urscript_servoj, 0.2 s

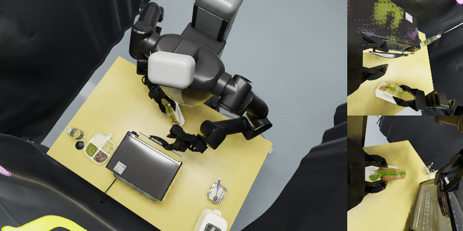R joints 59 -21 11 -130 6 17 39, 81 -28 83, 26 76 -60, 76 -54 -35, 38. L joints 17 36 -21 -147 -32 42 -68, 264 51 198, 17 -64 -75, -98 -4 -19, 44. Camera 400 187 1455, -22 -13 -97, -53 85 0
servoj([1.0251, -0.3728, 0.1898, -2.2677, 0.0972, 0.3009, 0.6736]) # right
rq_move(150) # right
servoj([0.3040, 0.6209, -0.3702, -2.5583, -0.5644, 0.7270, -1.1893]) # left
rq_move(133) # left

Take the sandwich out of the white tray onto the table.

servoj([1.0215, -0.3712, 0.1921, -2.2686, 0.0992, 0.3057, 0.6742]) # right
rq_move(255) # right
servoj([0.4074, 0.6480, -0.3630, -2.5806, -0.5829, 0.6653, -1.1124]) # left
rq_move(134) # left
